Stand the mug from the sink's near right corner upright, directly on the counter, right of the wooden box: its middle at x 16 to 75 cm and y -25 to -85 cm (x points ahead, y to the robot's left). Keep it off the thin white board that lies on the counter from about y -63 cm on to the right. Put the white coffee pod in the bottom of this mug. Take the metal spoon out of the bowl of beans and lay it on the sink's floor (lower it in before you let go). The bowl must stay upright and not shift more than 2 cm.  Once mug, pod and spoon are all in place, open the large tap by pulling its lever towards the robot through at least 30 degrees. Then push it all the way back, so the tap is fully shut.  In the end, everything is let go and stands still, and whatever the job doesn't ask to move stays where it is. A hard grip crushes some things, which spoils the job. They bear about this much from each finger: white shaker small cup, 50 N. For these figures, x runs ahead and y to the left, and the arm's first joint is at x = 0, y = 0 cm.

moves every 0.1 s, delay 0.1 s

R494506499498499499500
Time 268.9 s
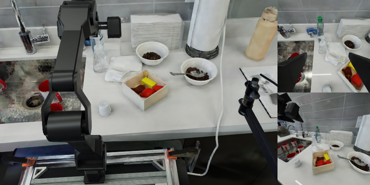C546 R463607426497561579600499505086

R488513498495499499500
R474526494490497497491
R465536491486496496491
R456544490483494495489
R455545490482494495500
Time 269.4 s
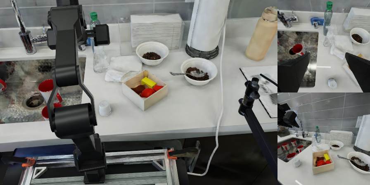C546 R449620422495575566599496512073

R454546489482494495489
R454545489482495495495
R453544489482495495489
R453545489482494495495
R455546490482494495489
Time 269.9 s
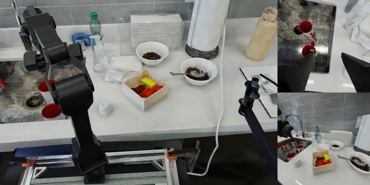C546 R426643417498592539597492523050

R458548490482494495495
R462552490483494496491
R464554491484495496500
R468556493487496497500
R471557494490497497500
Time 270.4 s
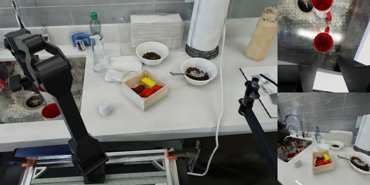C546 R409667412502599513594494534038

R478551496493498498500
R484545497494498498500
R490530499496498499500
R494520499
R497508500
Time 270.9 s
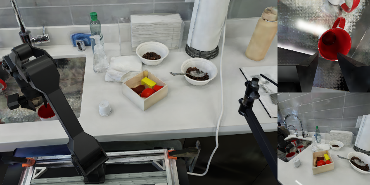C546 R400689410505600502593494537039

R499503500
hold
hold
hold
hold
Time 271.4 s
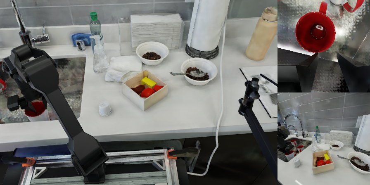C546 R400690410505600502592494538039

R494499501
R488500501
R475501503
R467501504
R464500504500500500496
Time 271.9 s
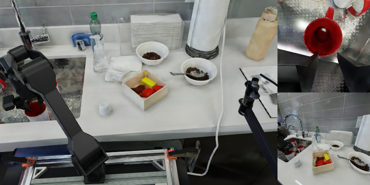C546 R393691411505600502592494538039

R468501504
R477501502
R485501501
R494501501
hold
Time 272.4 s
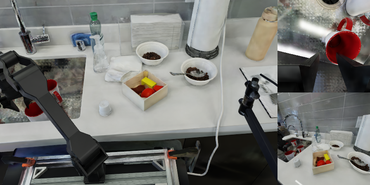C546 R381691412506600502592494538034

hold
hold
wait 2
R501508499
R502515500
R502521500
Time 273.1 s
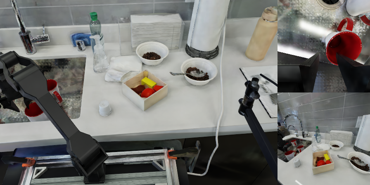C546 R381694412506600502592494538034

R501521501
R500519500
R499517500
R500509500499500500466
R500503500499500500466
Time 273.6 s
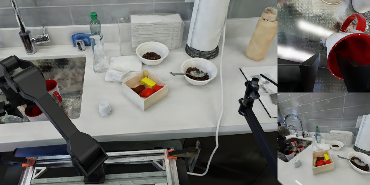C546 R381702412506600502592494538027

R500500500500500500480
R501500500500500500494
R500500500500500500495
R500500500500500500495
hold
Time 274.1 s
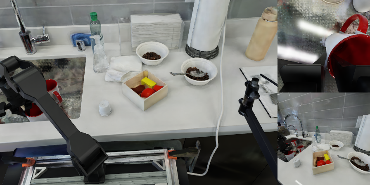C546 R382703412506600501592494538006

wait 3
R500492499
R500482500
R500461500
R499443501
R499433502
R500432501
R503431502502500502495
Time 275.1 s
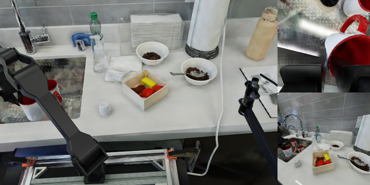C546 R381677412506600501593495538006

R506430501503500502495
R511437501506500506495
R517443501509500509495
R533458500508503508495
R547466499506506506495
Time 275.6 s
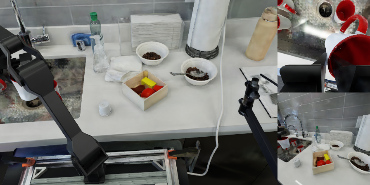C546 R387650412497600509593499537006

R559480497502510501495
R564488497500511499495
R567493495499512499495
R568494496499512499495
R566494496500511499495
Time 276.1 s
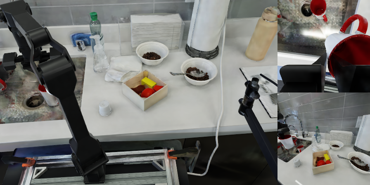C546 R417642411498599511598500520006

R567495496500511498495
R567495495499511498495
R567495495499511498495
R567494495499511498495
R567494495499512498495
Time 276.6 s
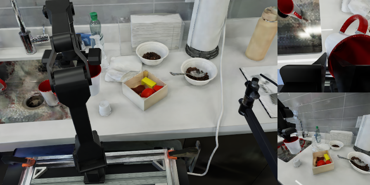C546 R454639408502600508600498499006

R567495495499512498495
R567495495499511498495
R567495495499511498495
R567495495499512498495
R567497495500511498495
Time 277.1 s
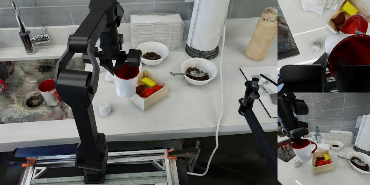C546 R484638406506600506598495481006

R567497495501510498495
R567497495501509498495
R567497495502509497495
R567498494502510497495
R567499495502510497495
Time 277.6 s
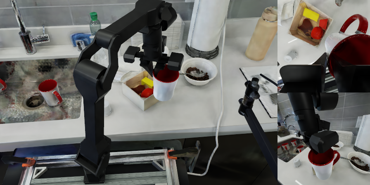C546 R521637403510599505592493462006

R558505495501509498495
R548512496500508499495
R529525499497504503495
R516535499495501505495
R505535500495500506495
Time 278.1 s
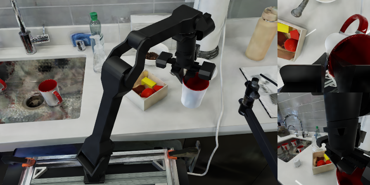C546 R541648401508600501588494453006

R502529500496500505495
R501519500
R501514500
R501510500
R501510500
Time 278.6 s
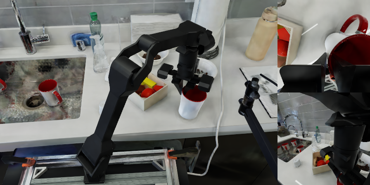C546 R541659401503600497588496453006

R501504500
R500502500
hold
hold
R500501499500500500519
R500501499500500500519
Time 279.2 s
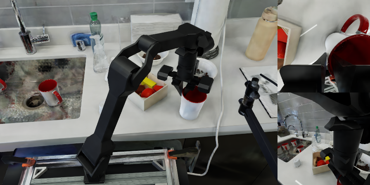C546 R542659401504600498588495453006

R500501500500500500516
hold
hold
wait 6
R500491500
R500481499501500499500
